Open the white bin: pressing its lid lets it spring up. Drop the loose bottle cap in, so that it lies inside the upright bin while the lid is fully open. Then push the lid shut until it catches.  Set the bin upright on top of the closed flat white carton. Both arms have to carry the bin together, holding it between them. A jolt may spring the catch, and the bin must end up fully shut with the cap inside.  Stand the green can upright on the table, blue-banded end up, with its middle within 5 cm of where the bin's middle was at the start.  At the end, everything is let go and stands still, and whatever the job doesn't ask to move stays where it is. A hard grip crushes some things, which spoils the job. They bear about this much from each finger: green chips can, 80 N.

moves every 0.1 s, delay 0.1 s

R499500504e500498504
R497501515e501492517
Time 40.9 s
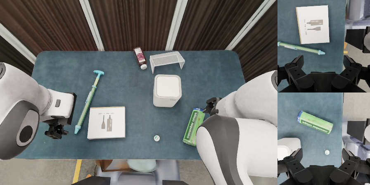C568 R558639273499600502494502400085e551556155 L430641278500600498499498400085e427556160

R493503532500500498500e502485535
R487508547499501497500e502480554
R481513556e501481566
R477518561499500499500e500486571
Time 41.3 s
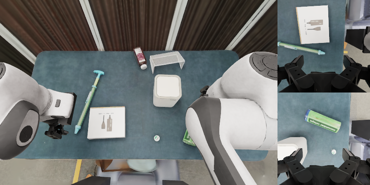C568 R554641287501600502494502400085e551552170 L430641278500600498499498400085e427556160

R472525562e499493574
R467531559e498499573
R466534552500499500500e497505566
R470531543500499501500e497509556
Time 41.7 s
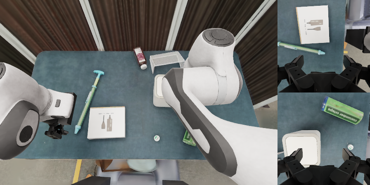C568 R541653312501600502494502400085e550549198 L430641278500600498499498400085e427556160

R477525532e497509542
R486515518e498507525
R495505506e499503508
hold
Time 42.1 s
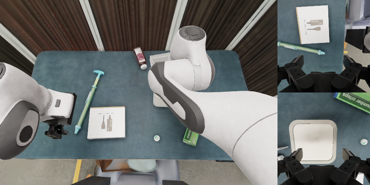C568 R533662323500600501495501400085e549552214 L430641278500600498499498400085e427556160

hold
hold
hold
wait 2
R500505500500500501460 L511507499
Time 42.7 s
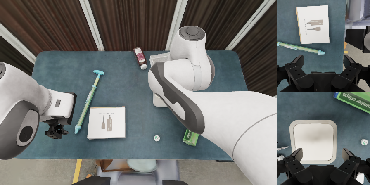C568 R533662323500600501495501400085e549552214 L430641278500600498499498400085e427556160

R500510500500500501460 L522514498
R500515501500500501460 L531520497
R500517501500500500460 L530520498
R500516501500500500460 L528518498501500500494
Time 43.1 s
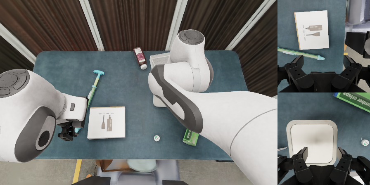C568 R533666323500600501495501400059e549552216 L439646277500600498498498400085e426555161

R501516501500500500460 L529518498501500500494
R500513501500500500460 L530519497500499500494
R500511502500500500464 L530519498
R500508501500500500473 L530519499
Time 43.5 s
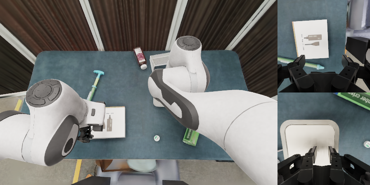C568 R533672322500600501495501400022e549553219 L451654276500600499499499400078e427554165

R500509501500500500483 L530519498
R500509501501500500492 L529519497501500500495
R500509502 L529519498501500500495
R503493501 L529519498500500499495
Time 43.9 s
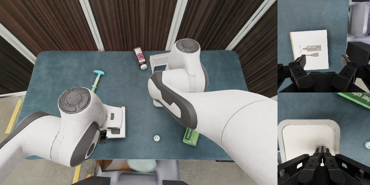C568 R533674322500600501495501400001e549554219 L463662275500600499498499400074e428552171

R505480500 L530519498
R516471498500500504499 L530519498
R523472497499500508499 L530518498
R518488498499500506499 L518511499
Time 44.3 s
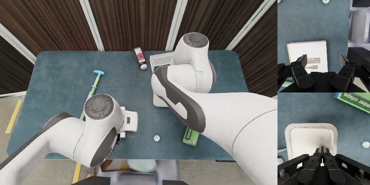C568 R537666322497600502495502400001e550552215 L476670273500600499498499400071e431550179

R516492499500500506499 L518511499500499500495
R517489499501500509499 L523514498501499500495
R531483500501500512499 L533520497501500500495
R534483500500499512499 L531520498
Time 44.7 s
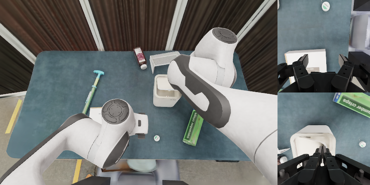C568 R546661322486599502494502400001e552551212 L485676272500600500499500400066e434549187

R525487508500499511499 L528518500
R524489515500500511499 L529518499
R523493524500500510499 L530519498
R520496529500499510499 L528519499
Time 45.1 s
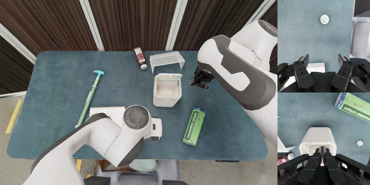C568 R559655325470595503494501400001e556552214 L497683271500600500499500400064e439549199

R513499533500499508499 L528519499500500501494
R511500533500500507499 L529519499500500501494
R506500520500500504499 L518511500
R505500517500500504499 L514510500
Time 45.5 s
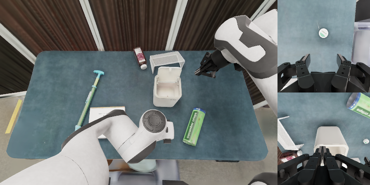C568 R565655337461592503494501400001e560557226 L509691270500600500498500400058e443552212

R505500518500500504499 L513510500
R508500523500500504499 L519514499
R505501514 L511509500
R502500510501499502499 L506506502
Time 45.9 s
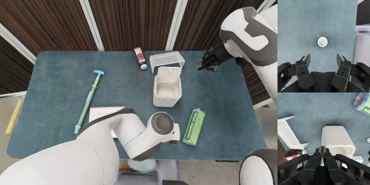C568 R567655344457590503494500400001e563561233 L515695269500600500498500400058e446554219

R501499509501499503499 L506506500
R503501511 L509508499
R504501510 L508507500
R502500509500500502499 L506505502
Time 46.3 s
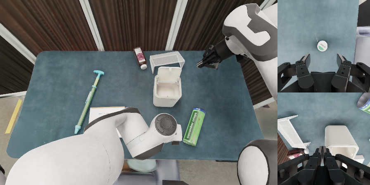C568 R569655348455589503495501400001e564564236 L517698269500600500498500400058e447556223

R501499508 L506505501
R503501508 L506506500
R502501508500500502499 L505506500
R500500505 L503503501
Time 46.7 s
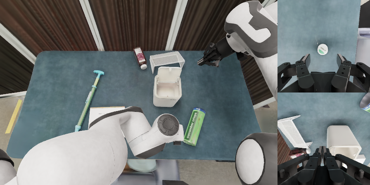C568 R570655351453588503494501400001e565565239 L520700269500600500498500400058e449557225

R500500502 L502501501
hold
hold
hold
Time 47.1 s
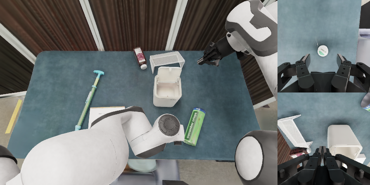C568 R570655352452588503494501400001e566566240 L520700269500600500499500400058e449558226

hold
L500512501500500500490
L501523501500500500490
L502529501500500499493
L502525502
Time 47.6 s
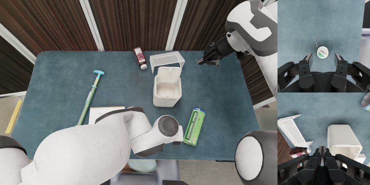C568 R570655352452588503494501400001e566566240 L520707269500600500498500400048e451560230

L501513503
L501506502
L501501501501500500460
L501501500501500500460
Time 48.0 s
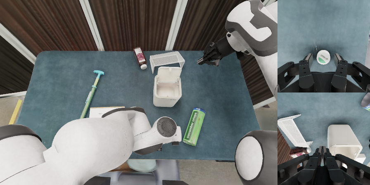C568 R569655352452588503494501400001e566566240 L520712270500600500498500400046e454564235

L501501500500500500460
L500501500500500500465
L500502500500500500473
L500502500500500500472
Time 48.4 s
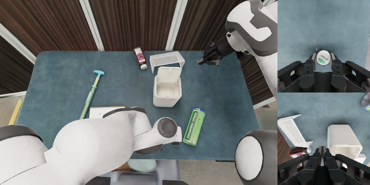C568 R570655352452588503494501400001e566566240 L521712270500600501498501400028e454563234

L500489501500500500472
L500476501
L501459508
L502452514
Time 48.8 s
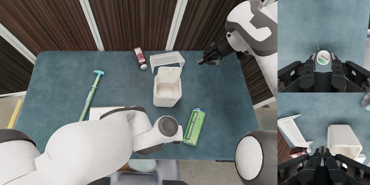C568 R570655352452588503494501400001e566566240 L521706271500600501498501400028e452561231

L505462520
L506473521
L506480520
L506479520
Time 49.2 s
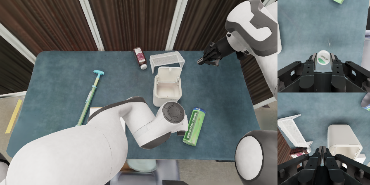C568 R570655352452588503494501400001e566566240 L523691280500600501499501400028e448557225

L506477521
L506477520
L505477521499501500490
L505477521
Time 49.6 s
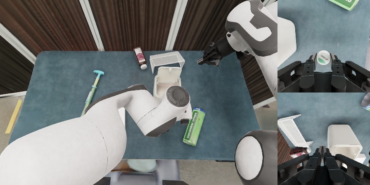C568 R570655352452588503494501400001e566566240 L525682289500600501498501400028e447557225

L506478521
L507479521
L507479521
L506477522
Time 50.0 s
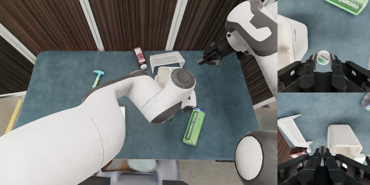C568 R570655352452588503494501400001e566566240 L527673298500600501498501400028e447557227

L503486512
L502496502
L501503496
L501500498
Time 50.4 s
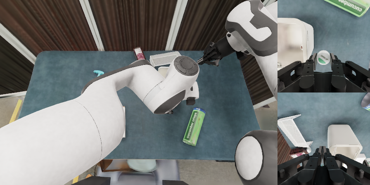C568 R570655352452588503494501400001e566566240 L528669303499600501498501400028e447558229

hold
hold
hold
hold
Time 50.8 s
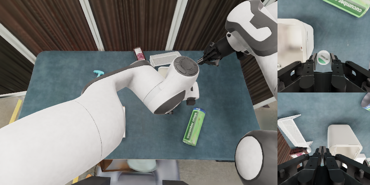C568 R570655352452588503494501400001e566566240 L528669303500600501498501400028e447558229

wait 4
L503500510500501500490
L505500519
L507500528
L507501528
L508500525500501501490
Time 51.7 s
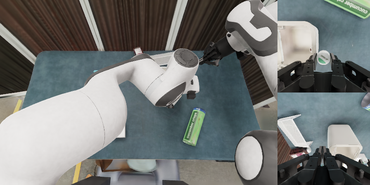C568 R570655352452588503494501400001e566566240 L530668310500600500497500400028e448561234

L507501521
L505502517
L503503514
L503503512
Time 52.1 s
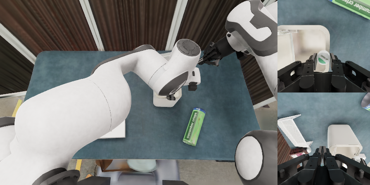C568 R570655352452588503494501400001e566566240 L532669318500600500496500400028e450566240

L503503510
L503503509
L502503508
L502503508
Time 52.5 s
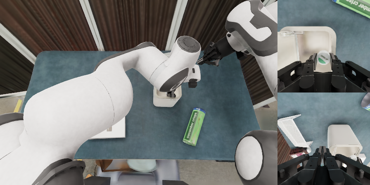C568 R570655352452588503494501400001e566566240 L533670322500600500496500400028e451568242

L501503506
L501503504500501500517
L500503502500501500517
L501503502500500500517
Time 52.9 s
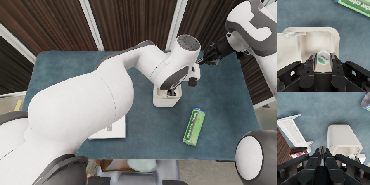C568 R570655352452588503494501400001e566566240 L533670323500600500495500400031e452569243

L501502502501500500511
L501501501
hold
hold
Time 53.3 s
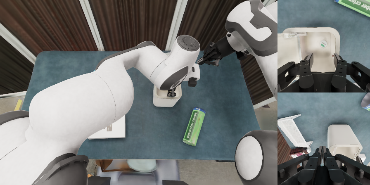C568 R570655352452588503494501400001e566566240 L534671323500600500495500400045e452569244

hold
hold
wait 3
R488501501 L488495501499500497500
R476502501 L477490501499500493500
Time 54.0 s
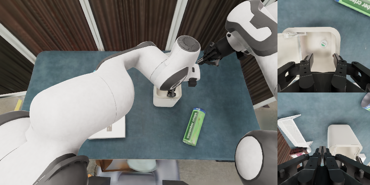C568 R569655352452588503494501400001e565566240 L533671323500600500495500400045e451568243

R467502502 L466491502499500489500
R468501501 L466496501499500488500
R470501500 L470501501499500488500
R470502501 L470500503499501487500
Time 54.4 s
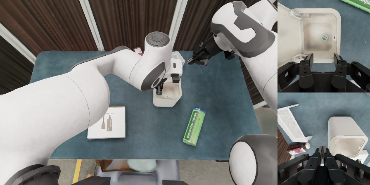C568 R556655352452588503495500400001e562565239 L520668325514599500496500400045e442562238

R468502501 L470502504499501486500
R469501501 L470506505499500485500
R471501494 L484518507499500485506
R473501488 L497526509499501485506
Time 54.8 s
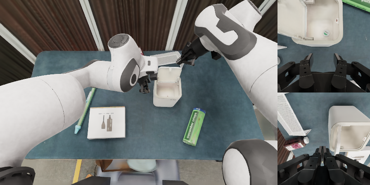C568 R543656353452588503495500400001e558564238 L506670328533594499496500400046e435560236

R482501477 L508528510499501488507
R489500470 L508524510500500491500
R496502466 L506509505500500495500
R496504467 L504500501
